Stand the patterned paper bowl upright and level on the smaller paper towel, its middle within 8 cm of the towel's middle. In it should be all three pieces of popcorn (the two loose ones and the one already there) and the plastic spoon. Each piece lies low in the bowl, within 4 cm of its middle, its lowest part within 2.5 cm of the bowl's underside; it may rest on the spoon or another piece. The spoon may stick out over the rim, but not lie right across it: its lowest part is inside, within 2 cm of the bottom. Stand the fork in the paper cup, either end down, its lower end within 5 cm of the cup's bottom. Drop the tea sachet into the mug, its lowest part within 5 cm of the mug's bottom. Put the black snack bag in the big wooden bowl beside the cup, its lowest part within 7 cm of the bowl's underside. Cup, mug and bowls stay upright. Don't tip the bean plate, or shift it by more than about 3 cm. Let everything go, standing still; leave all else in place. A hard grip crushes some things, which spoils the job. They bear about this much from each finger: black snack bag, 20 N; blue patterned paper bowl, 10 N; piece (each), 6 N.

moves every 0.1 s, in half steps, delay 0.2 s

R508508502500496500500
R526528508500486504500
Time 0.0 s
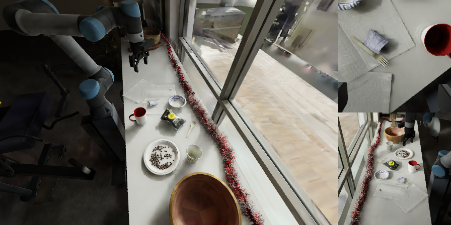C551 R458616427501600501452502412085

R550562520499472510500
R570600534499460514500
R581634548498448517500
R578664564499440519500
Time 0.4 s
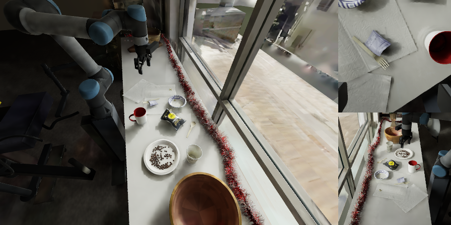C551 R463620428499600501459501409085

R563688579498434522500
R542702586499434523500
R520704588499436523500
R497694580498442522500
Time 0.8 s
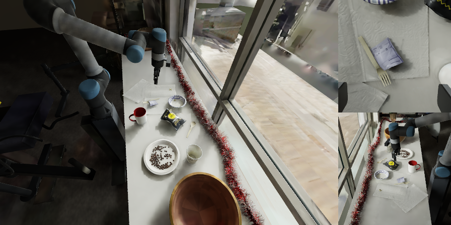C551 R478651441487599497498497400085

R481670568499450519500
R474636552500460516500
R477588532501474511500
R483542514500488504500
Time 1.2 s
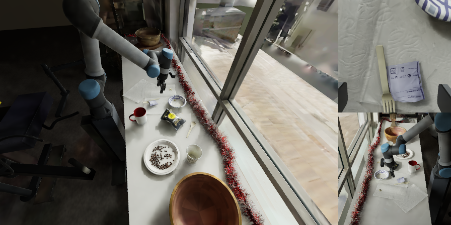C551 R479684454477597491533499406085

R489512501
R493504499
R493504499
R493504499
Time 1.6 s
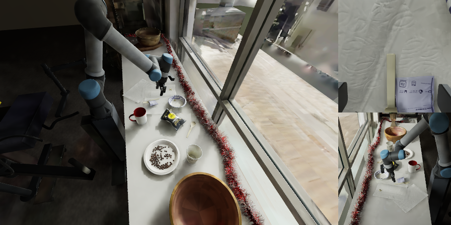C551 R478692457476596489541500409085

R493504499
R495502499
hold
hold
hold
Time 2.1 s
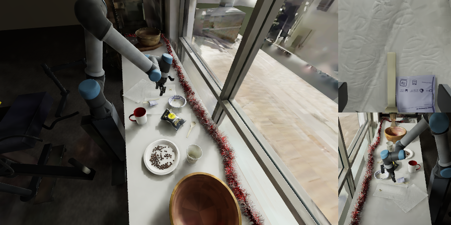C551 R477692457475596489541500409085

hold
R495510499501500497460
R490522499503500494460
R486530496504500491460
R486530496504500491460
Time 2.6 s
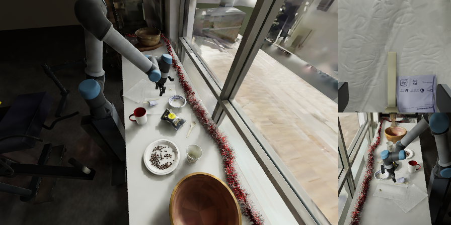C551 R476693457476596489541500409076

R491522496503500494470
R495524499502500496482
R496526498
R494534497
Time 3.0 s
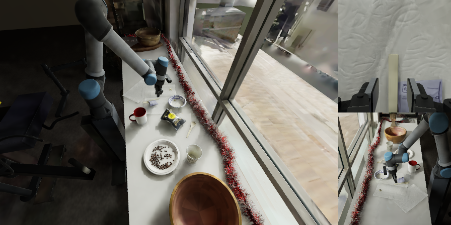C551 R474698457481598491541500409026

R494534497
R495530496
R496522498
R498514497
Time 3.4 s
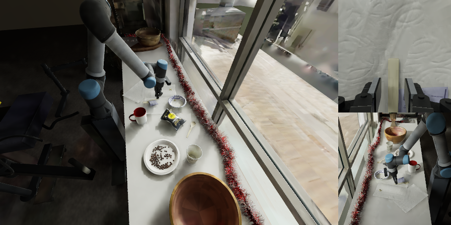C551 R473703456481598492541500409024

R499510498
R499510498
R500508500
R500504500
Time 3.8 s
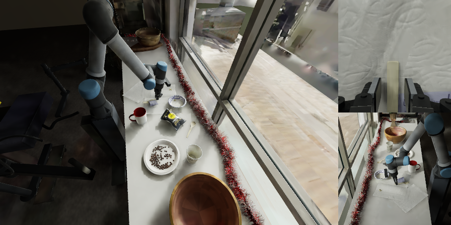C551 R473706456481598492541500409024

R500502500500502500476
R500500500500502500476
R500500500500500500478
R500500500500500500490
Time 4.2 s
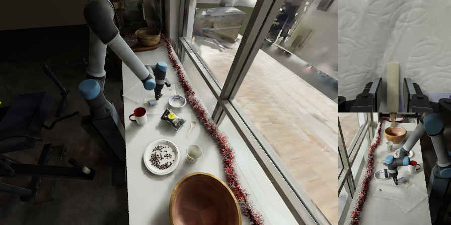C551 R473707456481598492541500409017

R502500499500500500489
R502500499500500500489
hold
hold
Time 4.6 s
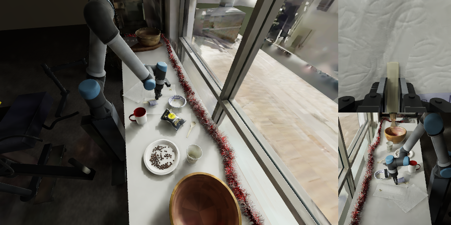C551 R473707456481598492541500409011

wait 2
R498496508
R494492517
R493480516
R496472509
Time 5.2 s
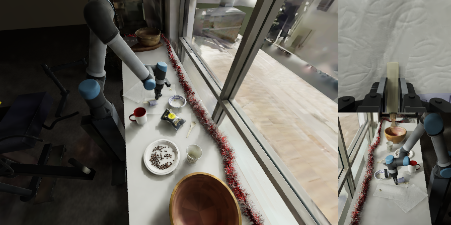C551 R472706457481598492541500409007

R500464504
R502464503
R500500500
R500500500
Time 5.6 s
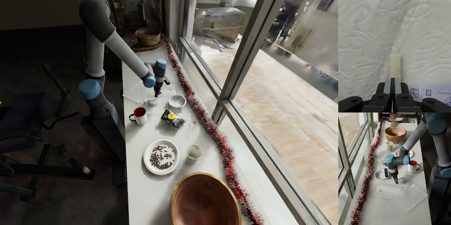C551 R471702458481598491541500409001

hold
R501488502
hold
hold
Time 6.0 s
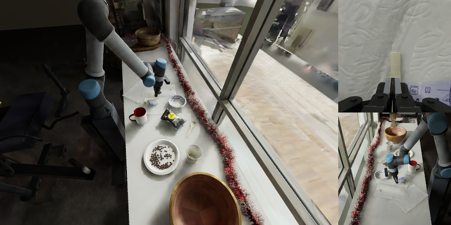C551 R471701458481598491541500409001

R493504495499498503520
R484510488499496505520
R477516483497494506519
R479516487498494504507
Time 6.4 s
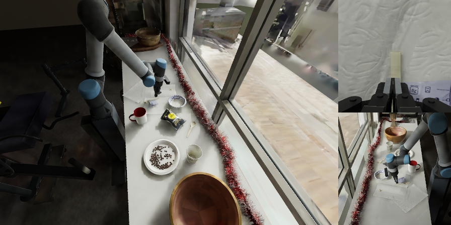C551 R471702458480598491541500409008

R486514492
R494510497
R496510498
R496512498
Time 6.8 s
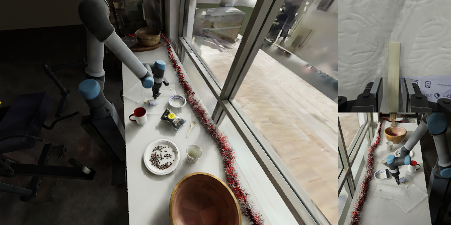C551 R468704456479597490544500410021

R496512498
R496512498
R496508498
R496506498
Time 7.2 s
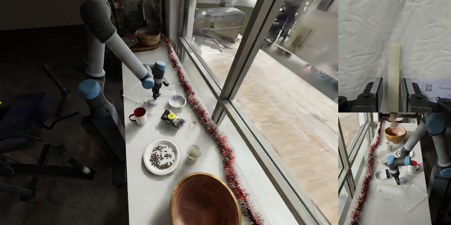C551 R468705456479597490544500410021

R496504498499500503479
R496504498499500503479
R497502499498500501481
R500500500500500500495
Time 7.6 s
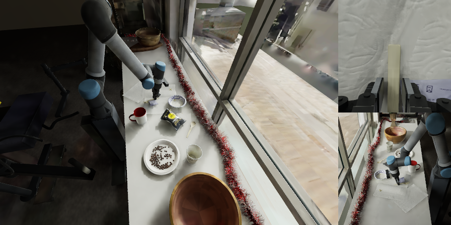C551 R468706456478597489544500410012

hold
hold
hold
hold
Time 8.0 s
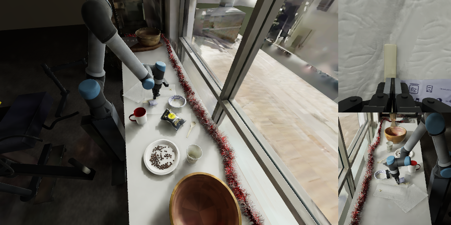C551 R468706455478597489544500410001

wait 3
R498488504
R498478508
R497472511
R499470507
R500468504
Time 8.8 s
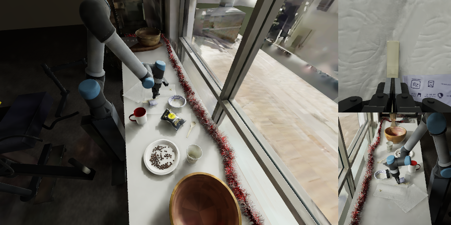C551 R467704456478597489544500410001

R502464503
R503464505
R502462503
R504476502
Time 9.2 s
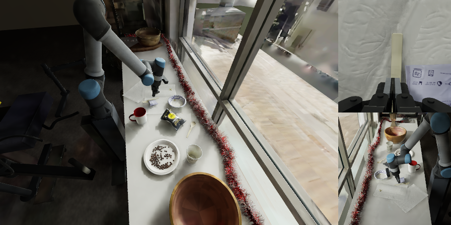C551 R466699457477597489544500410001

R504476502505502488499
R506474503508504477499
R505468501510504473499
R505470501510504473499
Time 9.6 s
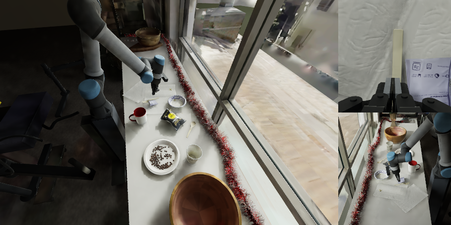C551 R466694457481598490544500410001

R504470500510504473499
R503472501508504474499
R502482499505502485499
R500494500
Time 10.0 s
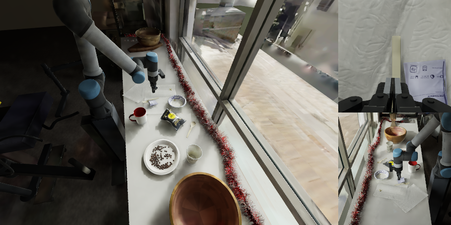C551 R467689458497600497541498409001

hold
hold
hold
R503510498
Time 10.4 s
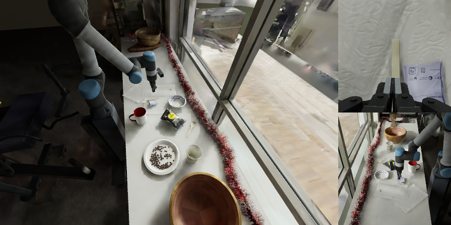C551 R467687458501600498541498409001

R507522496
R510532494501498502499
R509532492
R510532494
R510530494
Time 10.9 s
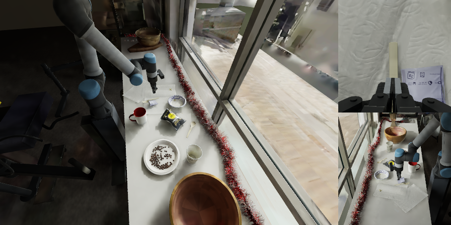C551 R469691457501600499541498409001

R509526495
R507524496
R507522496501498502499
R507524496
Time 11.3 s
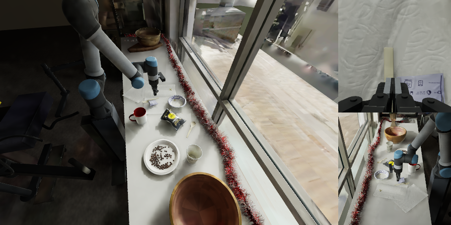C551 R470696456501600499541499409001

R507520496
R507518496
R507516496
R507516496
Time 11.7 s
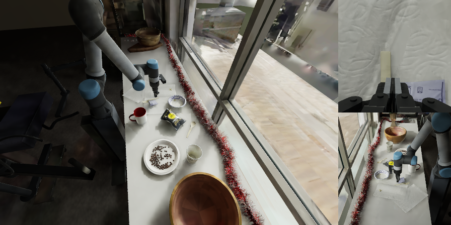C551 R471700455500600499542499409001

R505514497
R506512499
R506510499
R506510499502498499499
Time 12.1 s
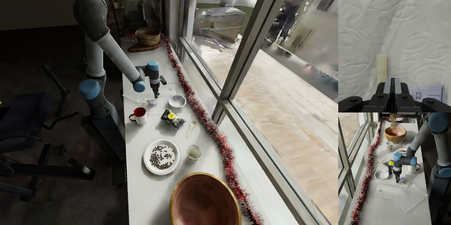C551 R472703455500600499542499409001

R505508497
R505508497
R503508498
R503508498
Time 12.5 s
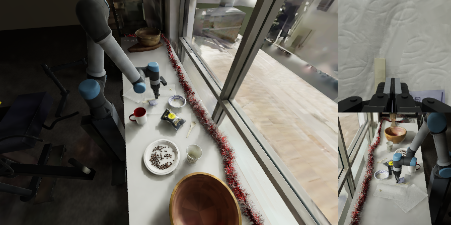C551 R472704455500600500543500410001

R503506498
R503506498
R503506501
R503506501
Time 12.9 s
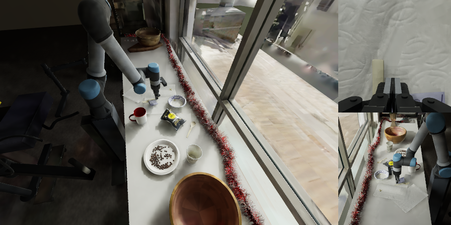C551 R473705454500600500543500410001

R503506501
R503506501
R503506501
R502506499
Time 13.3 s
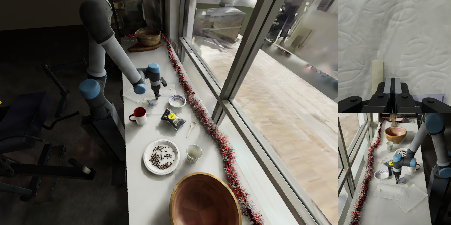C551 R473706454500600500543500410001

R502506499
R502506499
R501504502
hold
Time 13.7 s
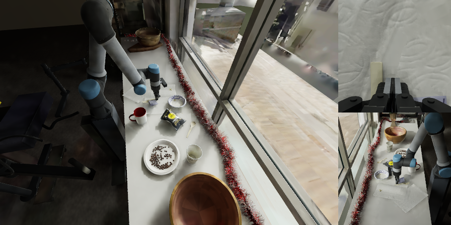C551 R473707454500600500543500410001

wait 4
R502502499
R502504499
hold
hold
R500504500
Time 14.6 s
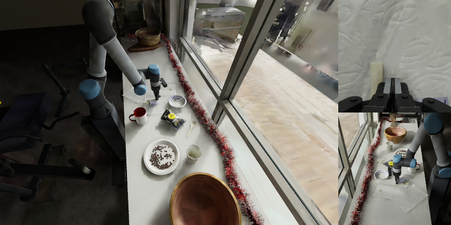C551 R473708454501600500543500410001

R500500500
R500500500500500500499
hold
R500496500
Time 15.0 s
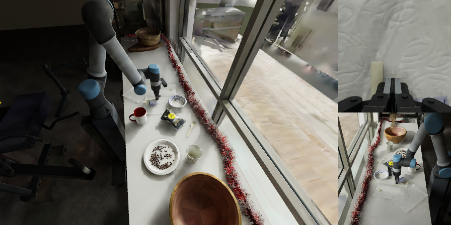C551 R473708455501600500543500410001

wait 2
R495500503
R490500506499500503499
R486500512
R487498517
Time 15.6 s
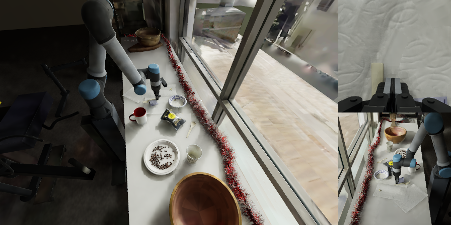C551 R474707455501600500543500410001

R490498519
R491498521
R495488512
R499476505
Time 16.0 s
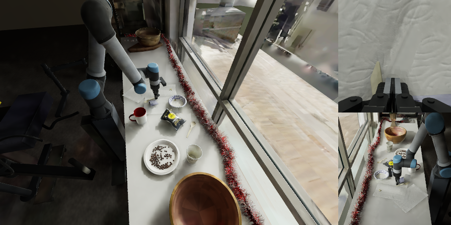C551 R471707458500600500543500410001

R502476499
R491482500495492507525
R480484502489486518525
R480484502489484518524
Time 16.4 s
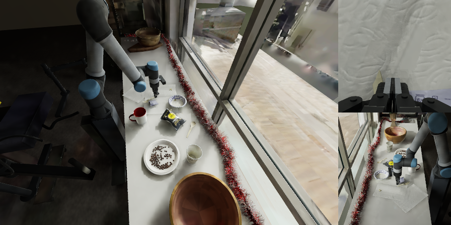C551 R470704459499600500543500410002

R480482502489484518512
R479484503489482518500
R481482504489484518500
R492490502494492510500
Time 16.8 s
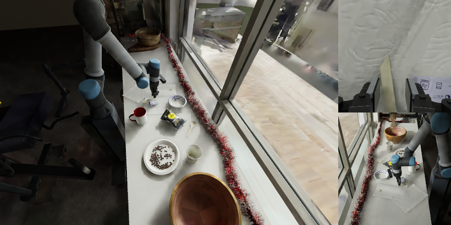C551 R466702459488599492552500414026

R500494500
R503498501
hold
hold
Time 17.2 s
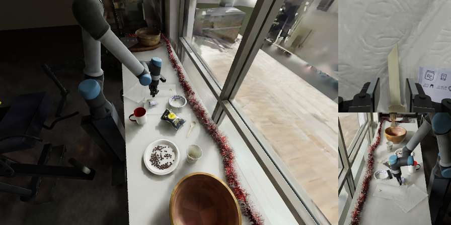C551 R464701459482598488556500417026

hold
R500504500499498498500
R500508500499496498500
R499512498500494500500
R496512498501494502500
R496512498
R495510499500496500500
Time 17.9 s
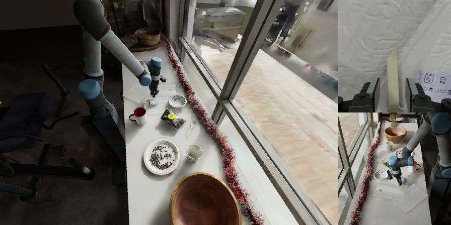C551 R464702459483598488558500419026

R496510498
R495510499500496500500
R496510498
R495510499500496500500
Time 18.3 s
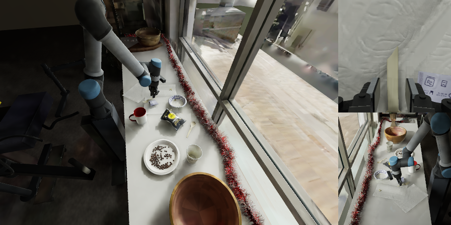C551 R464703459484598487560500420026

R496508498
R495508499
R495508499
R495508499
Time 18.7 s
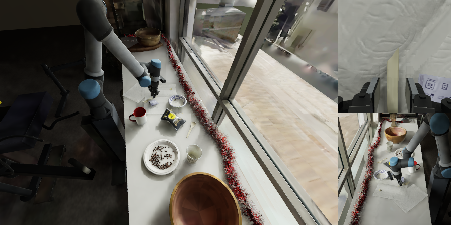C551 R464704459484598487561500421026

R496508498
R496508498
R494508497
R494508497
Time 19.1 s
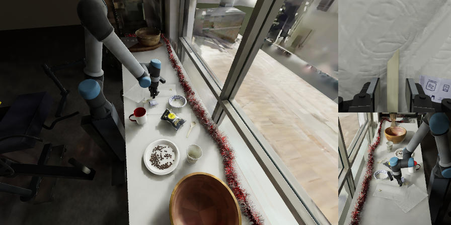C551 R464705459484598487561500421026

R494508497
R496508498
R496506498
R496504498
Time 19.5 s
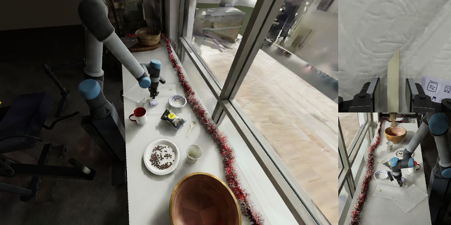C551 R463706459484598487561500421026

R496504498499498503474
R496504498498498501474
R499502498500498500476
R500500500500500500489
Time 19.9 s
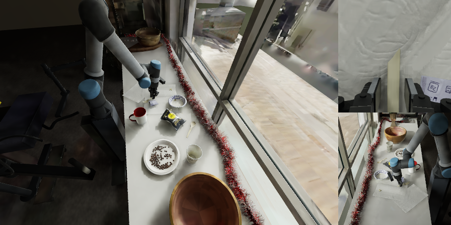C551 R463706459484598487562500421018

R497498499500500500488
R499500498500500500488
hold
hold
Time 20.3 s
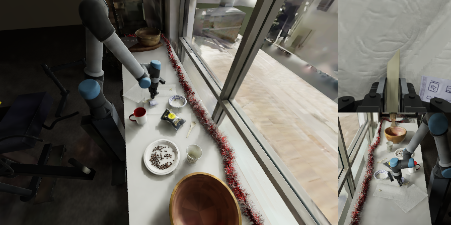C551 R463706458484598487562500422012

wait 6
R501486502
R501474502
R501466502
R500466500
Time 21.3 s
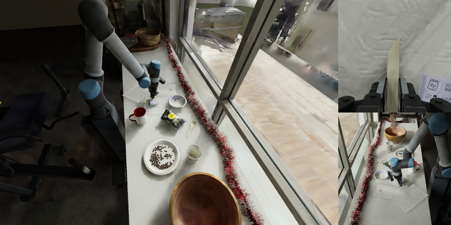C551 R463705458484598487562500422012

R500466500
R500466500
R501466502
R501472502
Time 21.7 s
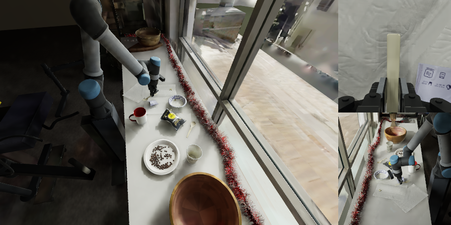C551 R463699458484598487562500422012

R501472502506504487490
R503474501514508476490
R503470501518510467490
R503472501518510467490
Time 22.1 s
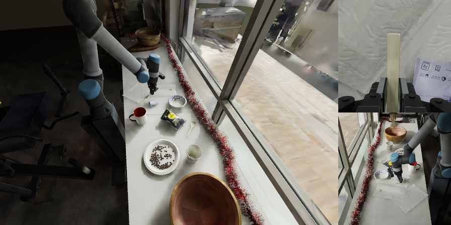C551 R463694459488599489561499421012

R500482500510506478490
R497494499504504491490
hold
hold
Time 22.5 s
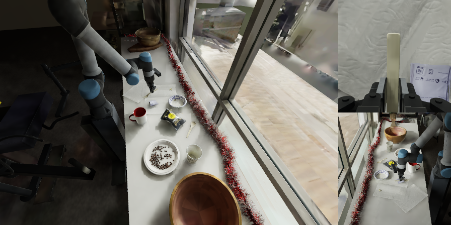C551 R464690459505600499557496418012

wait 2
R513498495501504497490
R556492477503514489490
R619480446504530479490
R677466406506546467490
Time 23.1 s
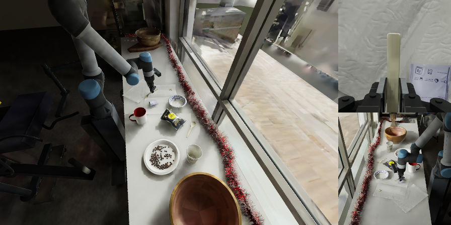C551 R465690458506600499555495417012

R717452360505558456490
R735440306504568447490
R653458360501546465490
R646450325502550462490
